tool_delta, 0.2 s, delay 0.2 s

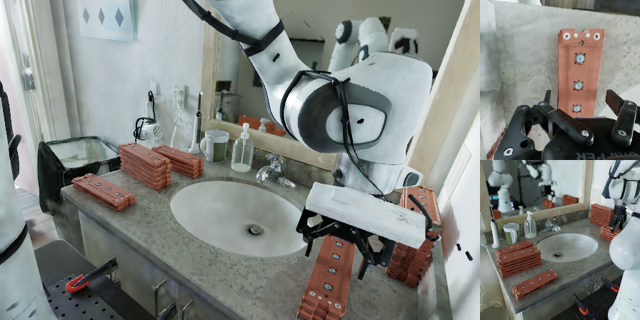R 202 326 345, 0 100 0, -88 0 47, 86. Camera 401, 4 38 92, 99 -11 0

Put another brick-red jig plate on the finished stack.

R496577456501500492502
